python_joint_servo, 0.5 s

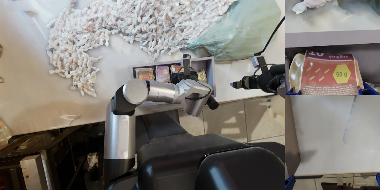R joints -53 -113 67 -132 -94 60 -52, 203 -377 153, 0 0 -100, -3 -100 0, 102. L joints -81 8 -87 -94 44 82 -21, 292 -123 43, 40 -10 -91, -3 -100 9, 62. Camera 314 152 914, -13 -8 -99, -14 -99 9
right.servo_j([-0.927, -1.972, 1.169, -2.303, -1.636, 1.052, -0.903])
right.gripper.move(0.102)
left.servo_j([-1.406, 0.134, -1.518, -1.639, 0.763, 1.435, -0.372])
left.gripper.move(0.062)

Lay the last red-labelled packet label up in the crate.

right.gripper.move(0.103)
left.servo_j([-1.404, 0.131, -1.519, -1.636, 0.760, 1.433, -0.372])
left.gripper.move(0.075)
